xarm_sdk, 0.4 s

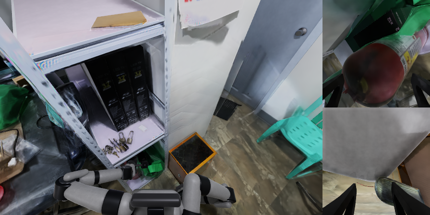R 153 -192 226, 11 -24 -96, 89 45 -2, 46. L 302 185 523, 58 2 -82, -82 2 -57, 89. Camera -88 -32 1579, 64 2 -76, 1 -100 -2
right.set_servo_cartesian([153.1, -192.4, 225.7, -179.1, 15.4, 116.8])
right.set_gripper_position(434)
left.set_servo_cartesian([302.3, 184.6, 522.9, -144.9, 1.7, -90.3])
left.set_gripper_position(841)

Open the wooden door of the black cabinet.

right.set_servo_cartesian([154.1, -181.4, 226.0, -180.3, 14.3, 117.5])
right.set_gripper_position(431)
